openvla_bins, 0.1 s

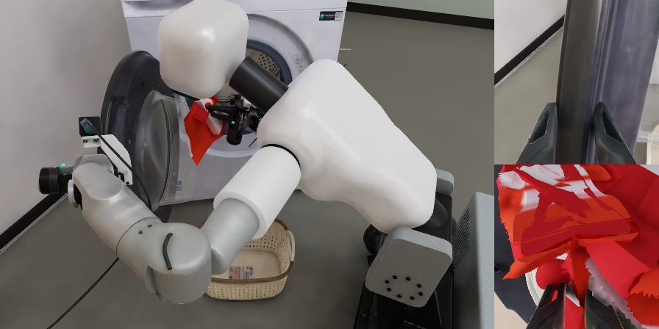R -104 -144 942, -97 -22 -10, -23 72 65, 10. L -264 -13 658, -26 -34 90, 96 -9 25, 18. Camera 1028, 0 -76 -65

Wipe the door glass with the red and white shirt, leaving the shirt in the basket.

128 128 128 128 128 128 0 128 128 128 128 128 128 80
